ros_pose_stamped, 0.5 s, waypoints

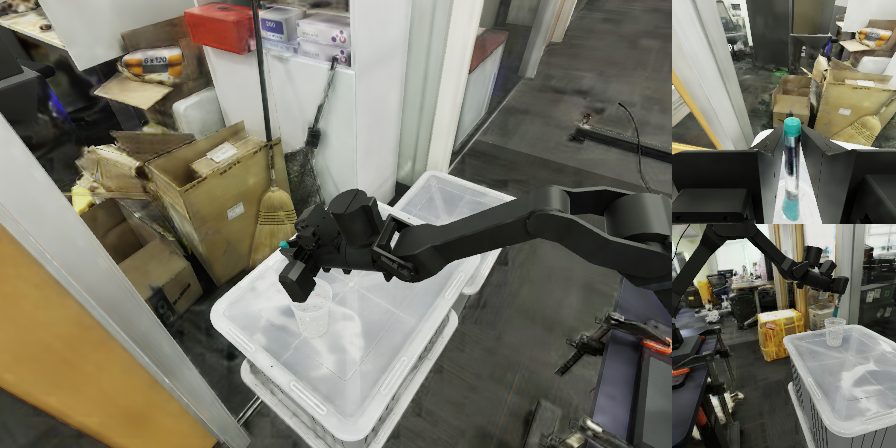R 643 112 247, 92 15 -36, 16 -99 0, 12. Camera 306 399 729, 44 -56 -70, -82 -57 -5
pose: {position: {x: 0.6431, y: 0.1116, z: 0.2468}, orientation: {x: -0.823, y: -0.068, z: -0.563, w: 0.044}}
gripper: {position: 0.0124}

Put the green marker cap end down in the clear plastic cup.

pose: {position: {x: 0.6384, y: 0.1116, z: 0.1683}, orientation: {x: -0.823, y: -0.068, z: -0.562, w: 0.045}}
gripper: {position: 0.0068}
